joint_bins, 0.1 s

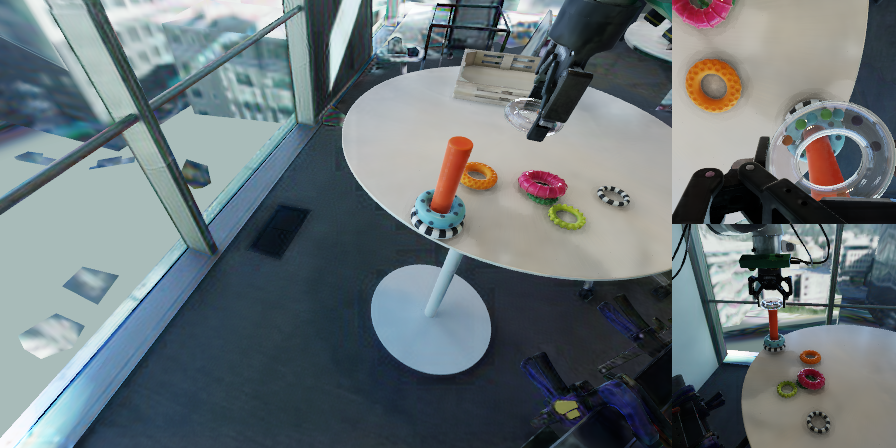R joints 17 -3 -13 -128 3 128 -39, 529 41 233, 5 5 -100, -68 73 0, 84. Camera 282 515 499, 59 -32 -74, -48 -88 -1

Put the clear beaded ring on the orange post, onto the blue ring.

131 137 131 137 129 128 133 153
